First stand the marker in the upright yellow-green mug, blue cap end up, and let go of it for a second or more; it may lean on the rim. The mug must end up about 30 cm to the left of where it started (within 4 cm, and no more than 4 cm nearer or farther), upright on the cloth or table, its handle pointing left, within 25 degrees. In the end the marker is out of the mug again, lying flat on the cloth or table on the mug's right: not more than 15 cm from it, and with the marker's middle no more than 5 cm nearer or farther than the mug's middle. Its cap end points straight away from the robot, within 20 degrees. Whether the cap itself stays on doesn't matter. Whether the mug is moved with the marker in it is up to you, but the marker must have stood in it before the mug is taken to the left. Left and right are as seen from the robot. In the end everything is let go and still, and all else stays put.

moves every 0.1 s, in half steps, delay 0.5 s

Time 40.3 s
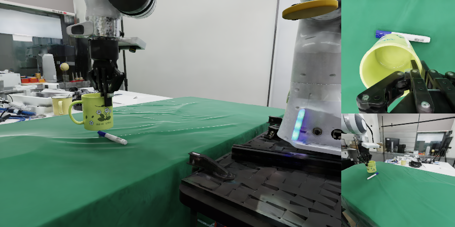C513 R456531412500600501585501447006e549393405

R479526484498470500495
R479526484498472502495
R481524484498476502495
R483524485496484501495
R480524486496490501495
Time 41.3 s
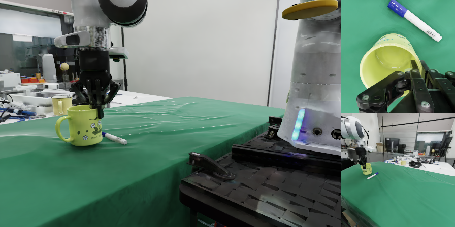C513 R453538405501600501599499490006e542397408

R483512491497498504529
R483512491497498504527
R485512491498498502518
R490514490498498502509
R496514491
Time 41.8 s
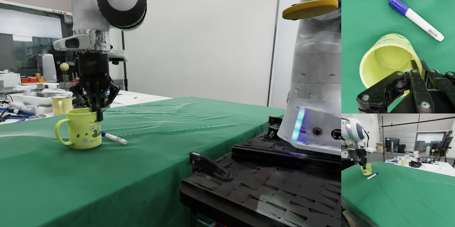C513 R452540404502600501600499490007e541398409

R497512493
R501506496
hold
hold
R502496502
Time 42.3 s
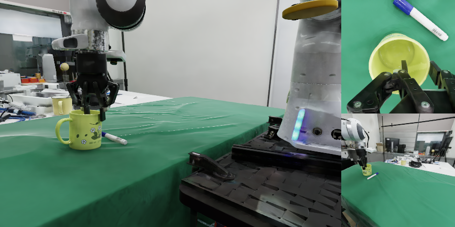C513 R450540404500600500600500491035e540399409

R502496502
R504496503
R504496503
R504496503
R504496503
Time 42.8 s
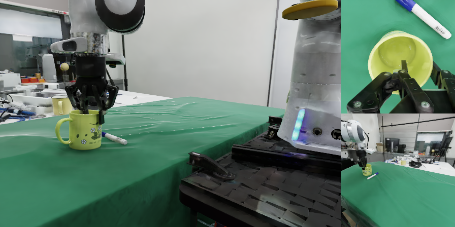C513 R450541403500600500600500492035e539400409

R504496503
R504496503
R504496501
R502496500
R502496500
R504498501
R504500501
R504500501
R504500501
R504470501
R504442501
R504396499500500498528
R505360495498502500528
R505354493496502499540
R507364495496502499538
R507412495496502499529
R505456495494500497520
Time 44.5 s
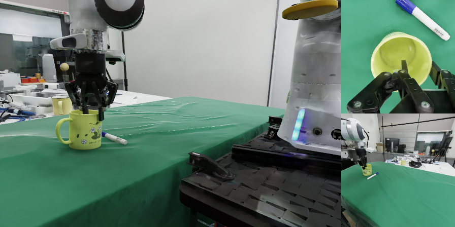C513 R449538404500600501600500492036e541398408

R503490493493500497511
R503506493493502497500
R501510492492502499500
R500510492492502499500
R500508492492502499500
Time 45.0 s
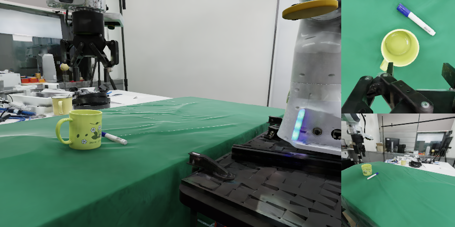C513 R450515404499600503600501492078e553390401

R497508493494500499500
R497506495
R494502497
R494500499
R494496499
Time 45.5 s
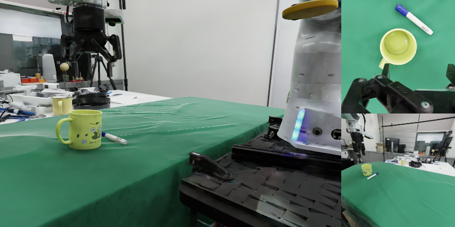C513 R450513404499600502600501492084e554389401

R494496501
R494496501
R496498501
hold
hold
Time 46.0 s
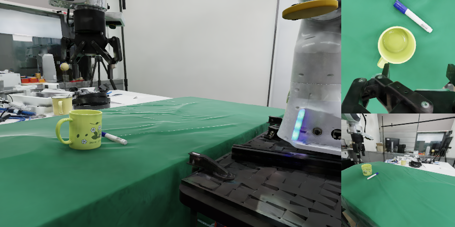C513 R451515403500600500600500492084e554390402

hold
hold
hold
hold
hold
